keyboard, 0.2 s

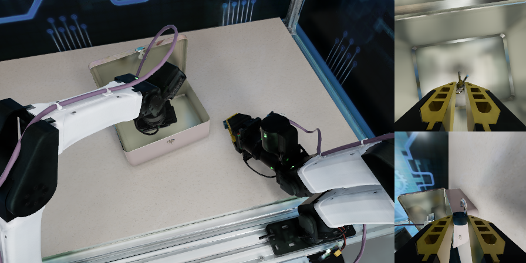R 87 622 424, -52 37 77, 24 93 -29, 23. L -114 640 450, -9 90 42, 96 -4 29, 14. Camera 702, 0 84 54, 100 0 0

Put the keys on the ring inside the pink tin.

R> x23 L> f5 w2 k1 q1 x6
